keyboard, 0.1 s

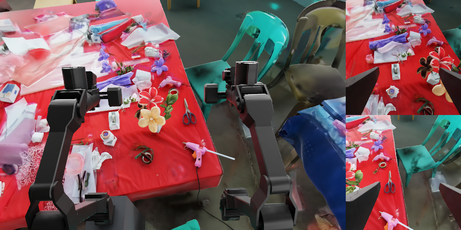R 186 568 492, -4 63 77, 100 1 4, 86. L -265 571 478, -1 64 76, 100 -1 3, 85. Camera 975, -1 83 56, 100 1 0

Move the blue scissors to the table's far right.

esc
